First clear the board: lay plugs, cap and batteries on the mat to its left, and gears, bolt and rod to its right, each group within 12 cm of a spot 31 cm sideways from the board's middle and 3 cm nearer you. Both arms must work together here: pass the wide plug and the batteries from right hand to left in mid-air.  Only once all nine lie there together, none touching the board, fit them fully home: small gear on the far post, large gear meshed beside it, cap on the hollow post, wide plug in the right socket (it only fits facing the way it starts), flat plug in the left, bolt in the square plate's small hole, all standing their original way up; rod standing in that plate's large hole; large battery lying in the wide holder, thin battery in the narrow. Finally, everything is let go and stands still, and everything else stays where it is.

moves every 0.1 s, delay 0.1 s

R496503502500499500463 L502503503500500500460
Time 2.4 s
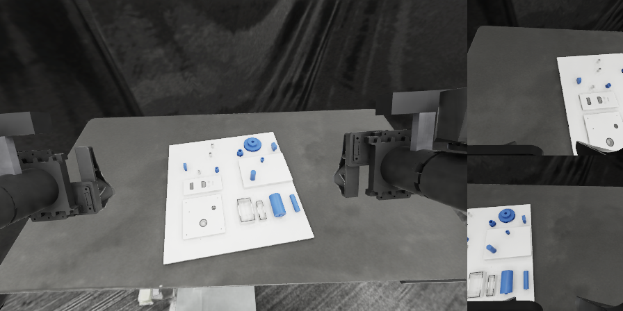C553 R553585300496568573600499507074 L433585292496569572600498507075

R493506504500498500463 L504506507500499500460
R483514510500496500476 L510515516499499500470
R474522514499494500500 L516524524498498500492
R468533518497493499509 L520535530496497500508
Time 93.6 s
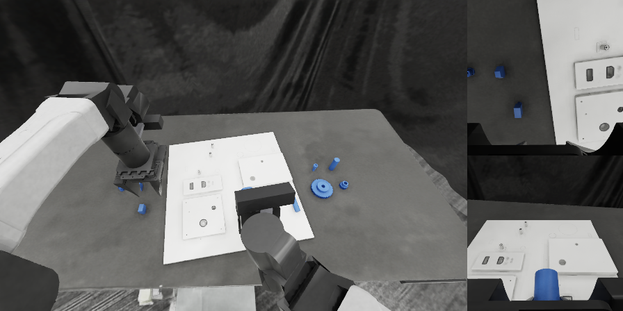C553 R501613299485534593599499517029 L451610304502600506600498502049

R471495489503510499490 L541469490509496501500
R484496493502510499490 L526474492507496501500
R487495494502510500490 L526473491507495501500
R486495493502509500490 L528472489508495501500
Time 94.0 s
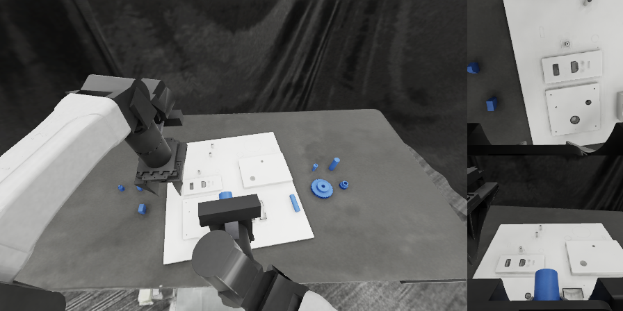C553 R490611297489530595599500512029 L464607302502600510600498503049

R479496492502508499490 L534469488509496502500
R485497492501506499490 L527470489508497501500
R491498494501506499490 L524472489508497501500
R496498495501507498490 L518475489507496501500
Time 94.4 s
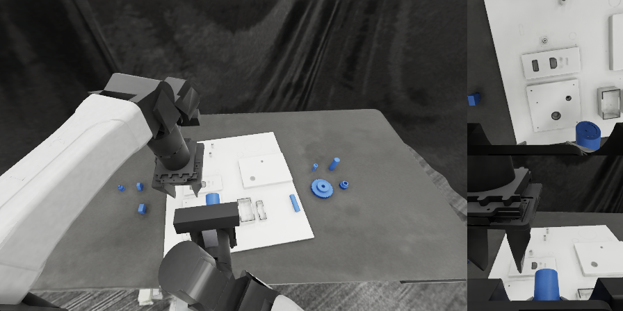C553 R483610295490527596600501510029 L474604299502599513600498502049

R494499495501506498490 L516477488506495501500
R492499494500505498490 L516478488506496501500
R496499495500504498490 L513479489506497501500
R501499497500504498490 L510480490505497501500
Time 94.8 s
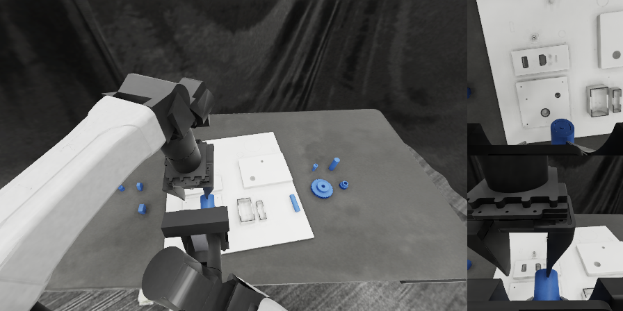C553 R479609294492526596600501508029 L479603297501599514600498504049

R504500497500504498490 L506481491505497501500
R504501497499503498490 L505482492505497501500
R503501497499503498490 L506482491505498500500
R503502497499503498490 L506482490505498500500
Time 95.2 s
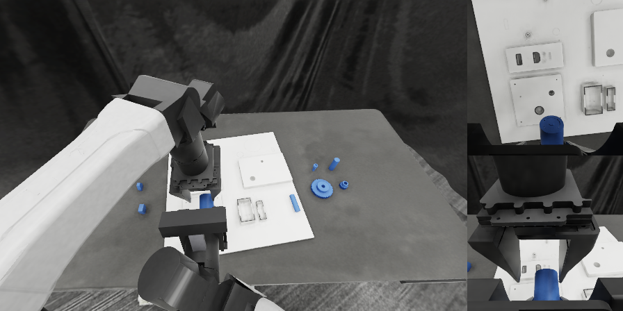C553 R480609294494526596600500507029 L482603296501599515600499505049

R502501497499502498490 L507483490505499500500
R502501498 L505485491504499501500
R502501499 L502486493504499501500
L500487494504498501500
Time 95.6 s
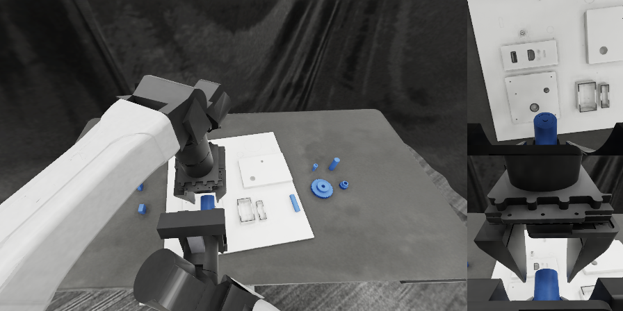C553 R480610293496527596600499505029 L484602295501599516600498504049

L498487495504498501500
L498487495504498501500
L498487495503499501500
L498487496503499500500
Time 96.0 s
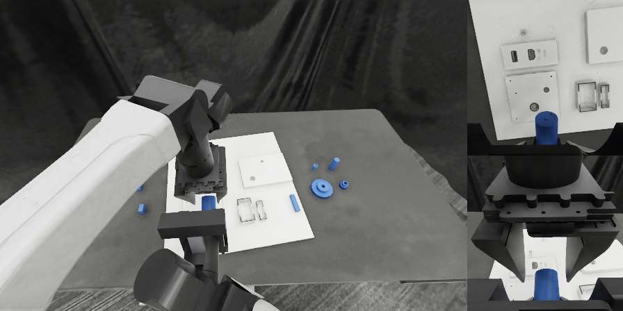C553 R481610293496527596600498505029 L484601295500599517600499505049

L499491497
L498496497
L499500498
L499502498
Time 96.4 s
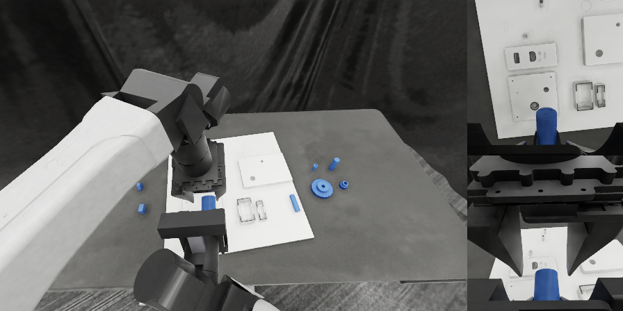C553 R481610293496527596600498505029 L484598295501598520600498506049

L499502498
L500502498
L500502498
L500502499
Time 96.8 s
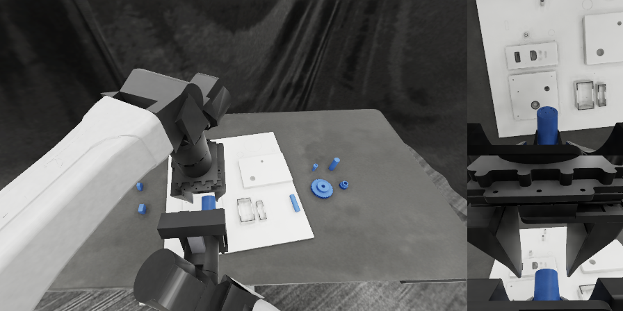C553 R481610293496527596600498505029 L484598294500598520600499506049

L500502500
L500502500
L500502500
hold
L501504501
L501507502
L501513504
L502518507500499500500
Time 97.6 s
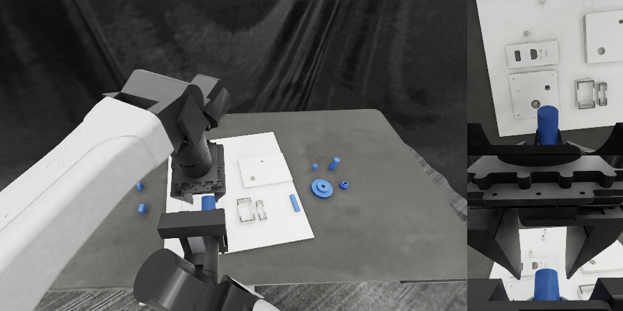C553 R481610293496527596600498505029 L483600293499598518600500506049

L503520510
L505518513503499498500
L505516515503499498500
L505513515504499498500
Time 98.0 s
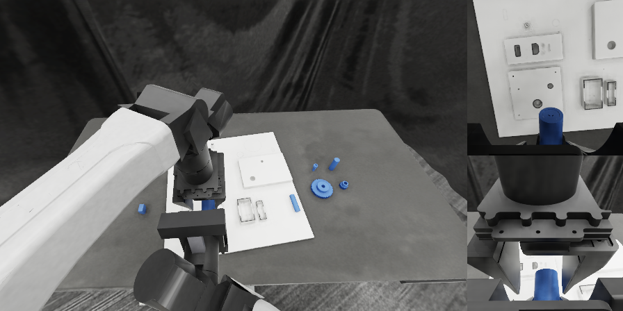C553 R481610293496527596600498505029 L483605293498599515600501506049

L505510514504499498500
L503512513503499498500
L503513512503498498500
L503514512503498498500
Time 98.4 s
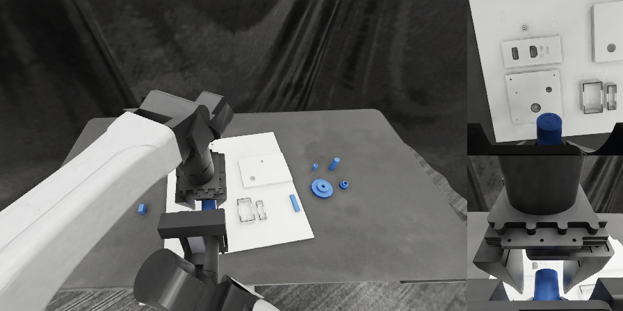C553 R481610293496527596600498505029 L484607294499599517600500506049

L503512512502499498500
L503507512503499498500
L503505512503499498500
L503505511503499498500
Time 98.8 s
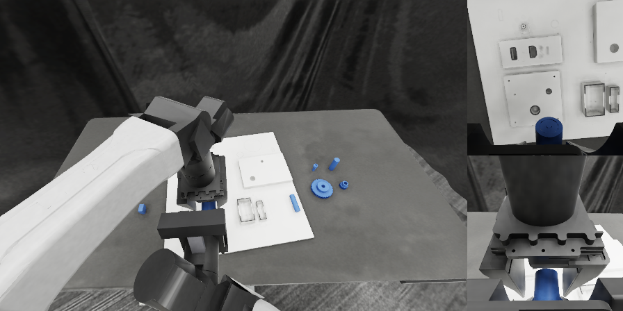C553 R480610293496527596600498505029 L484609294499599517600500506049

L502505510502499498500
L502505510
L502505508
L502505505
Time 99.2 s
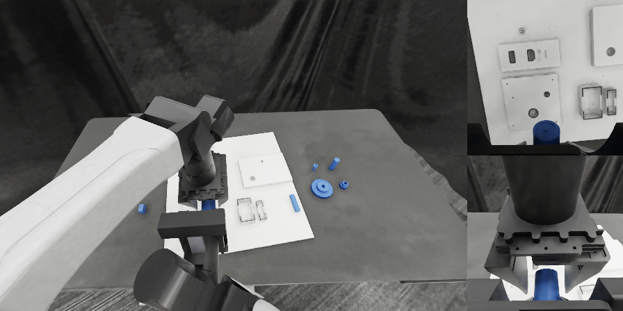C553 R480610293496527596600499505029 L485609296500598519600499506049

L501505503
L500505501
L500503500
hold
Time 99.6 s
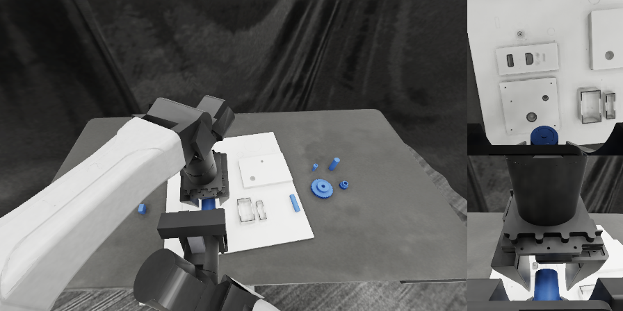C553 R480610293496527596600499505029 L485610297500598519600499507049

hold
hold
L500500499500500500460
L500500499500500500460
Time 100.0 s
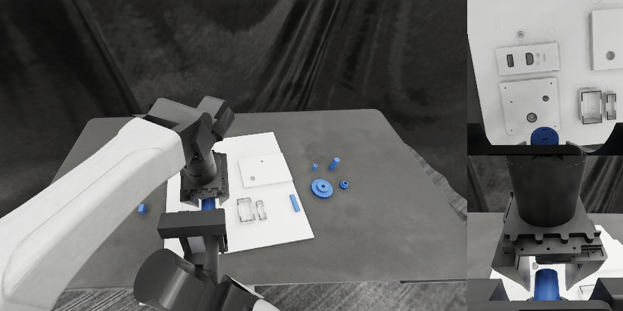C553 R480610293496527596600499505029 L485610297500598519600499507035

L500500499500500500465
L501500499500500500471
L501500499500500500471
L501500499500500500471
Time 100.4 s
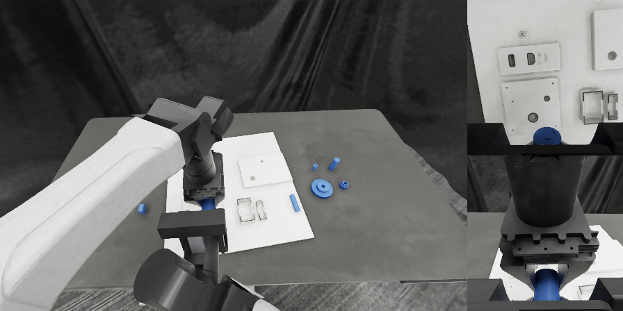C553 R480610293496527596600498505029 L484610297499598519600499507030

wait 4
R500499497500500500522
R501498493500500500522
R508497488500500500521
R516496483 L500498501
R533499483498500500500 L500498501
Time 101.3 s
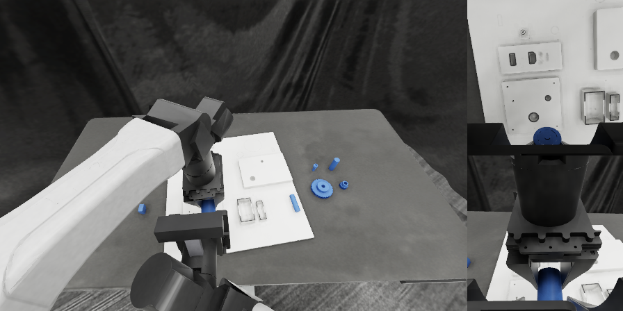C553 R479609291493527596600499507050 L484611296499598518600500508030

R548503485497501498500 L500498501
R541506490497501497500 L500498501
R542512497496500496500 L497498501
R548520504495500495500 L493499502
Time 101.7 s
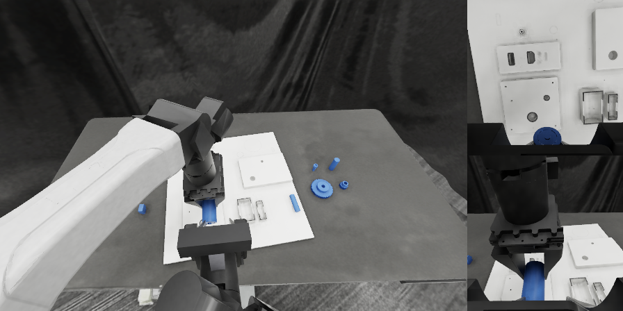C553 R488607287491527596600503509050 L484610296500598518600499508030

R555523507494500494500 L490499502500500500490
R541515505496500495500 L491499500
R534511505497498497500 L483499501
R535513506497496497500 L478500501499500500490
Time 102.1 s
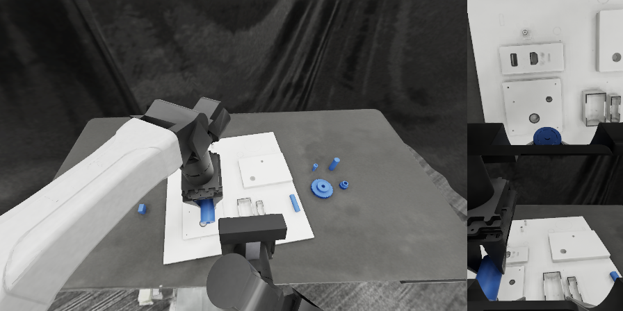C553 R502612290492532594600501509050 L481612297499599517599499510030

R546518508496496497500 L473499501
R539515507497498496500 L479495501
R535514505497496497500 L475492502501501499490
R534515505497494497500 L471490502502501498490
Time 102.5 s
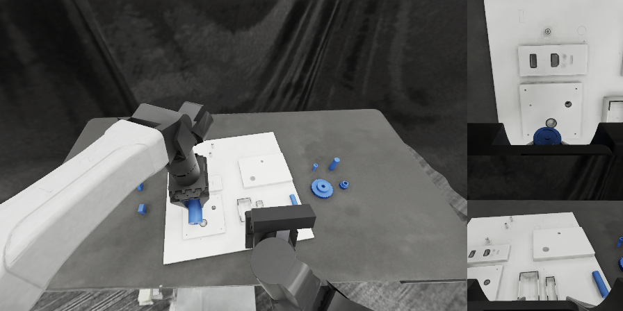C553 R513616294492535593600500508050 L474615298497599513599502513030

R542518506496495497500 L463490503502500497490
R536515504497496496500 L469489502502500498490
R528515502497495497500 L467489503502500498490
R527515501497494497500 L467490503502501498490
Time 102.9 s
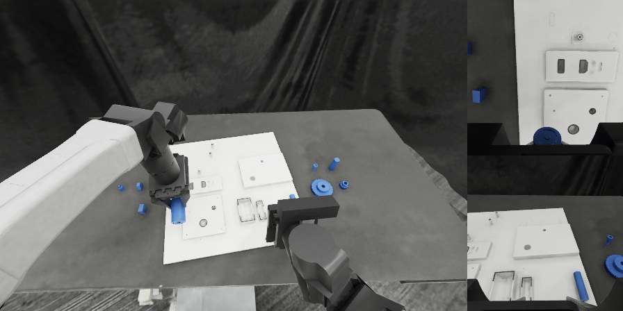C553 R524620297490539592599500511050 L461616299497599511598501519030

R533517503496495497500 L463492502501501497490
R529515501497496497500 L471491501501502498490
R522513499497495497500 L467491502501501498490
R518514497497495497500 L466492502501502498490
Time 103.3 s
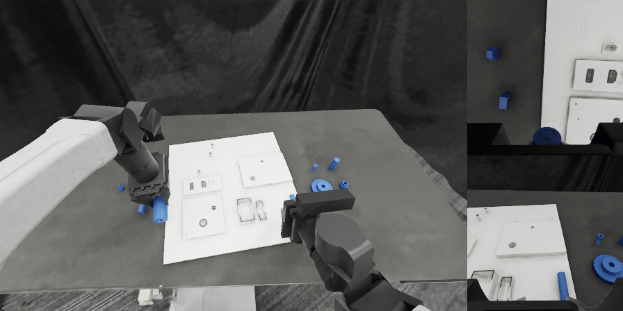C553 R532622300488540591599500513050 L450617300497600509597501522030

R523516498497496497500 L462494502500502498490
R520517496497498497500 L471495501
R513516494496498497500 L468497502499501499490
R506516492496498497500 L467499503499501499490
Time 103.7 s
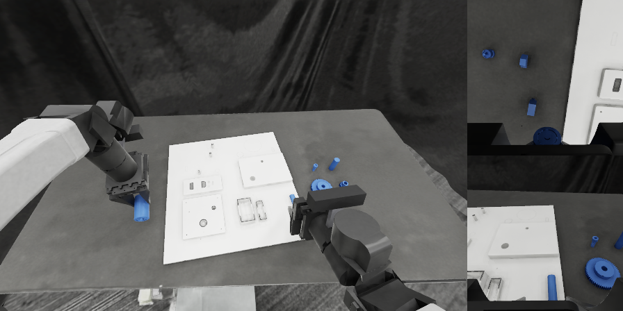C553 R536622301486540591599500515050 L438617300498600509597500525030

R506516492496499497500 L462501504498501498490
R508516492496500497500 L471501503498502498490
R509516492496501496500 L467503502497501499490
R508515493496501497500 L467505501496502499490
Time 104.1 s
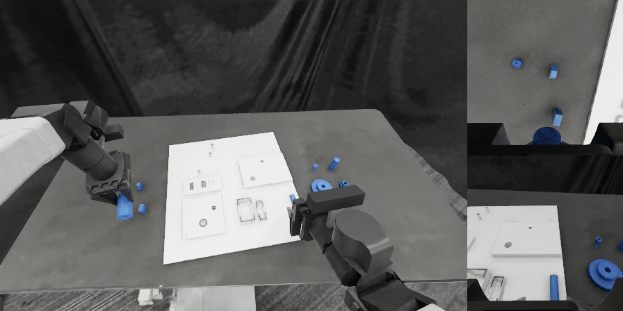C553 R536624301485541590599500517050 L427618302498600509596500529030

R505509496497501498500 L463507503496501498490
R504504498 L474505501496502498490
R502501499 L472510498495501498490
R501501499 L474512498495502498490
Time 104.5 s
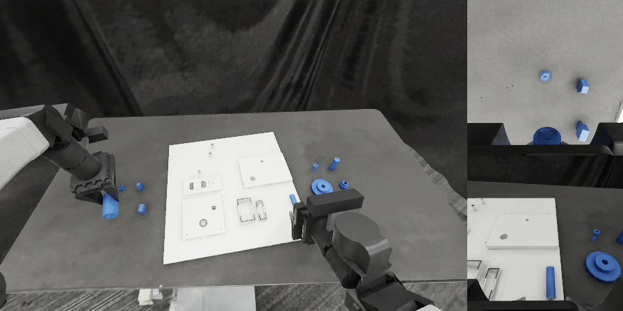C553 R537626300486542589599499516050 L416621303498600506595500532030

R501501499 L475514500496502498490
R501501499 L480516500497502498490
R501501499 L484515499498502499490
R501501499 L488513501
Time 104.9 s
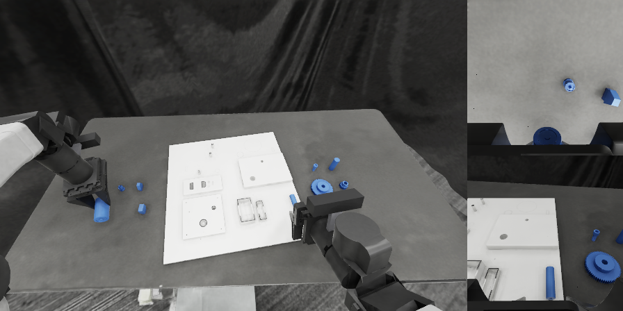C553 R537626300486542589599499516050 L409627303499600502594500533030

R501501499 L491512504
R501501499 L494511503
L496513501499502499490
L498513499498502499490
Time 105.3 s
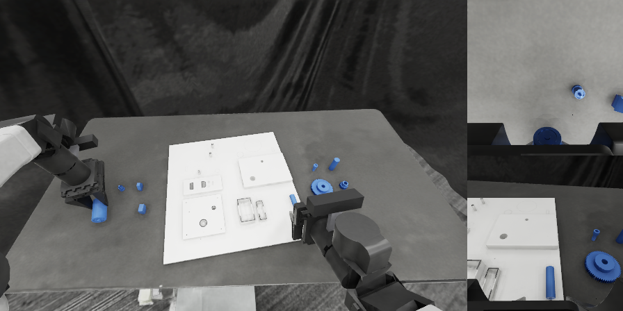C553 R538626300486543589599498516050 L407628304498600504595500532030

L498515498498502498490
L499516498498502498490
L499515497498502498490
L499514498
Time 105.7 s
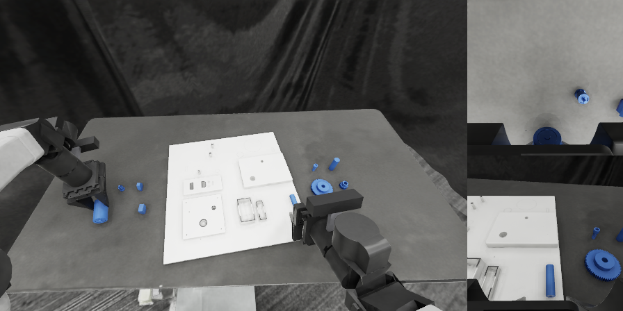C553 R538626299486544589599498516050 L406631304499600503595500532030

L500510498
L500508499
L500507498
L500507498
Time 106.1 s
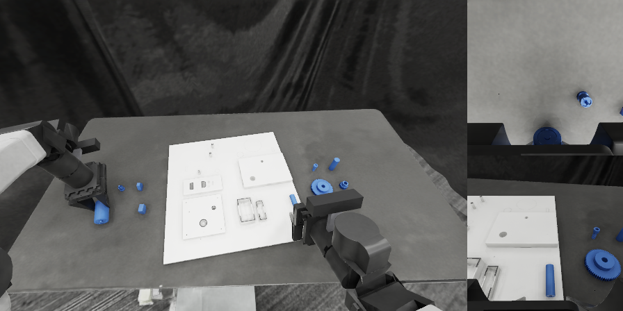C553 R538626299486544589599498516050 L406632304499600504595500532030

L500507498
L500507497498502499490
L500506497
L501504498
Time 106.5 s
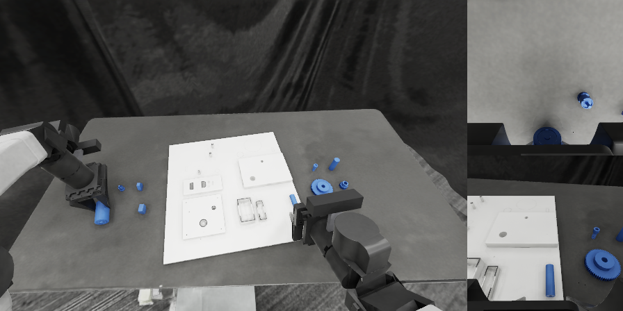C553 R538626299486544589599498516050 L406633304499600502595500531030

hold
hold
hold
R500499502501500500485 L500497500500500500520
R500500504501500500485 L500493500500500500520
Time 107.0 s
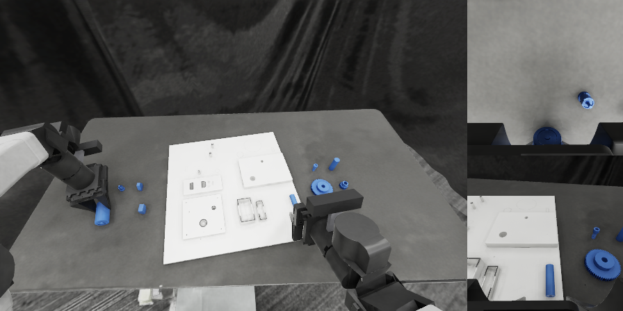C553 R538626299486544589599498516040 L406633304500600502595500531030

R500502509 L500482500500500500519
R500504515501500500507 L500471500
R500507519 L500459500
R498503521 L500456500
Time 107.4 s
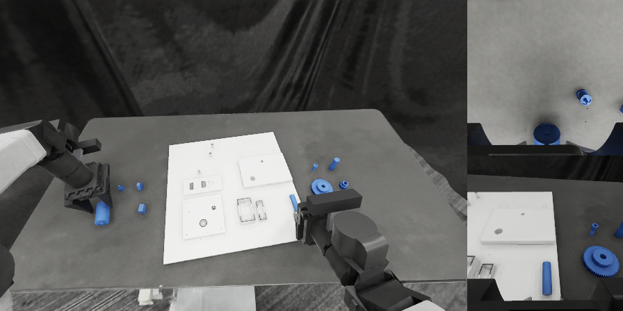C553 R539630300488547587599498514035 L406629305500600503595499530049

R496498522505499501500 L501459496
R494493519506498501500 L502470492
R493493518506498501500 L503475491497500499500
R494494516506498501500 L503478491497500499500
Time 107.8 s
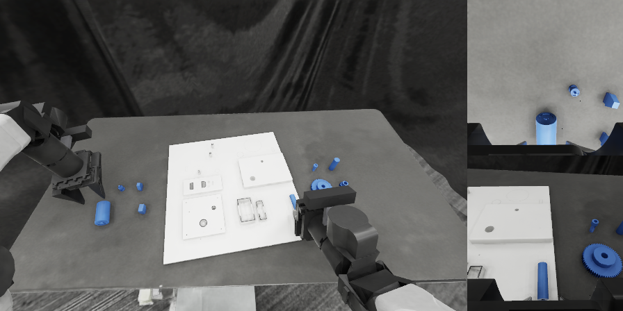C553 R540632303489547587599498513035 L406621305499600504595499530049

R495497514505498501500 L502477494
R495497513505498501500 L501479496
R495497513505498501500 L501481495
R494496512505498501500 L502483495
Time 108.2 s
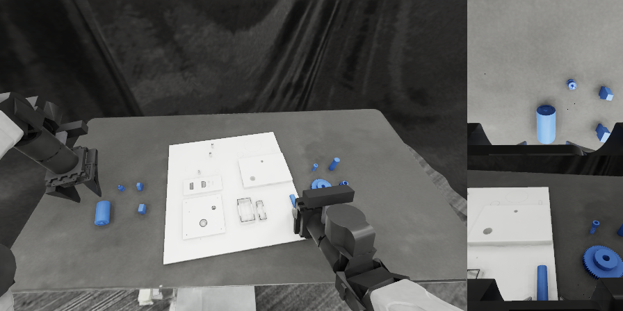C553 R540633304490547588599498513035 L406616305499600504595499530049

R495499512504498501500 L502486495
R495500511504498501500 L501489495
R495499511504498501500 L501491496
R495498509504497501500 L501491496
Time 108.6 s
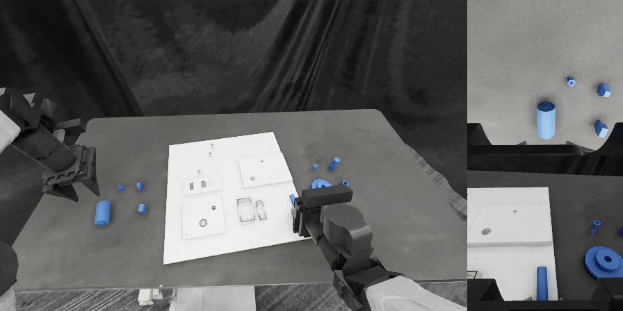C553 R540634305490546588599498513035 L406615305500600503595499530049

R495498508503497500500 L501491497
R495498507503497500500 L501491498
R495498507503498500500 L501492498
R495498507503498500500 L501495499
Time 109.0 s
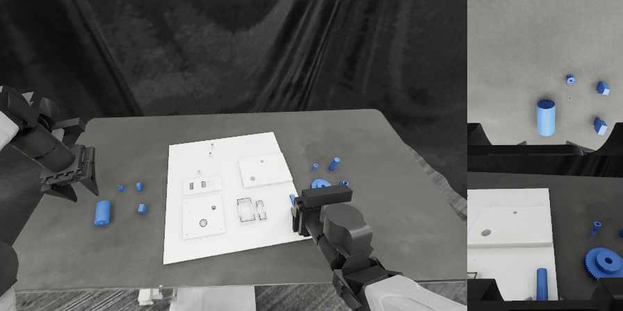C553 R539634306489545589599498513035 L406613304500600503595499530049

R496498506502498500500 L501498498
R496498504 L500498500
R497498503
R497498502
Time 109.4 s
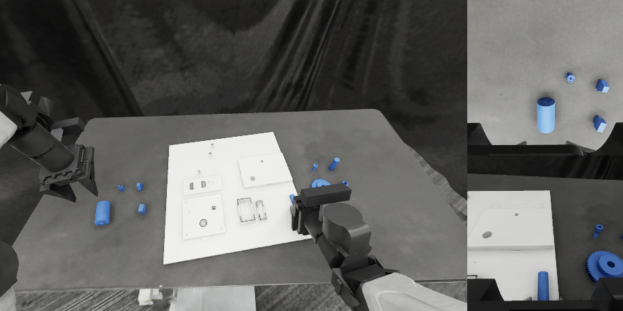C553 R539634307488544589599498514035 L406613304500600502595499530049

R498499502
R498499501
R499499501
hold
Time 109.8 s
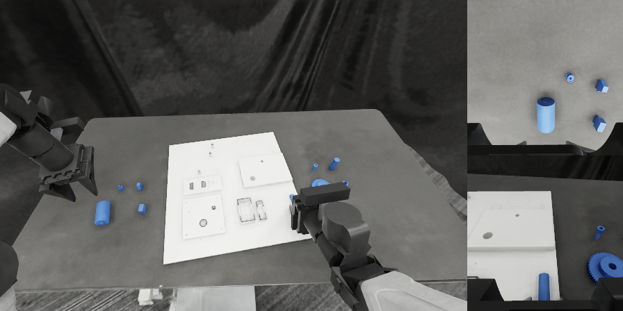C553 R539634307488544589599498515035 L406613304500600502595499530049

hold
R499499500501500500465
R500499500500500500465
R500500500500500500479
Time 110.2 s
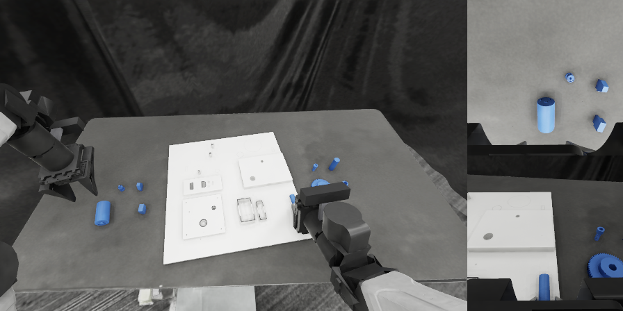C553 R538633307488543589599498515012 L406613304500600502595499530049

R501501499500500500489
R500501499500500500489
R500501499500500500489
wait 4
R501502499
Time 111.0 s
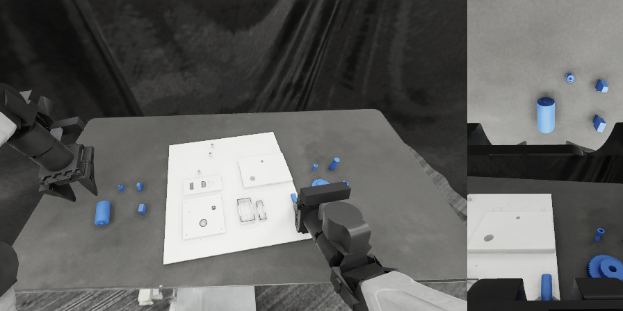C553 R538633308487543590599498515012 L406613304500600502595499530049

R501502498
R501502498
R500502498
R500502498
R500502498
R500502498
R501502498
R501502498
R501499498 L505499500500500500486
R500496499 L510498500501500500486
R499486499 L523495499
R499476499 L533492497502499501505
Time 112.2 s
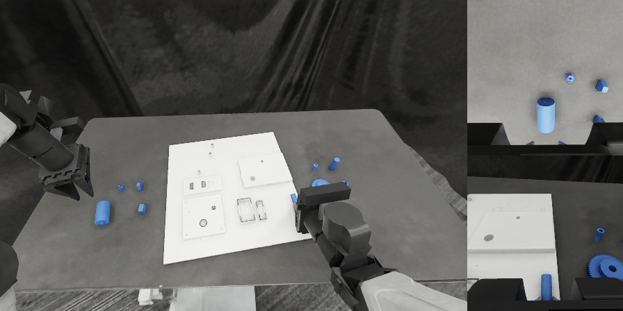C553 R538633307488543589599498515012 L407613304500600502595499531036

R495467499 L546487496504499501500
R491462500 L551479496506500502500
R488465499500500500490 L549474498509499502500
R481472494499499500490 L545476499509498502500
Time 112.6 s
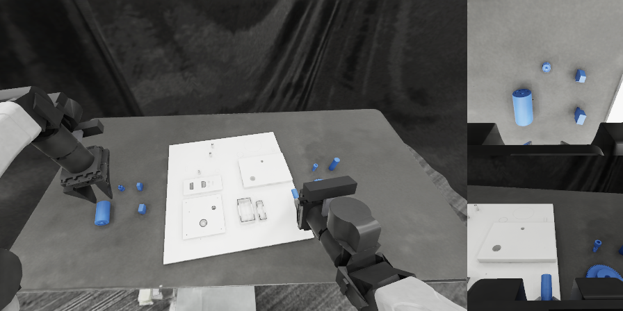C553 R535623308484540590598498518012 L422612303500600502596499529036

R479478492 L544480497507497502500
R476479491499502500490 L545483496506496502500
R485482494500503501490 L533487496504496502500
R482482494501504502490 L532486494505497503500
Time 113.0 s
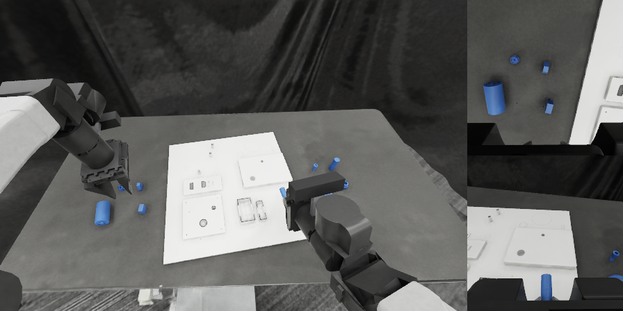C553 R526619304479541589597497524012 L436608303501600507596498528036

R476483494502504502490 L532484494505496503500
R464481493504503502490 L538482493506497503500
R474482496504503503490 L531483493505498504500
R477484499503505503490 L531483493505497504500
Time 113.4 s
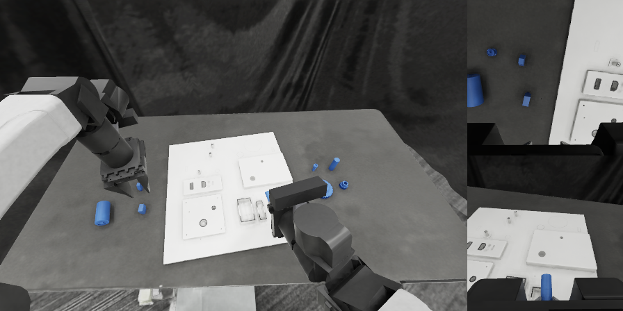C553 R515616300475539589596497528012 L448606303501600509596496529036

R474486499503505503490 L530483493505496504500
R465485498504505503490 L534482493506496505500
R470487498504504503490 L528481493506497504500
R472486499505505503490 L529479492507497504500
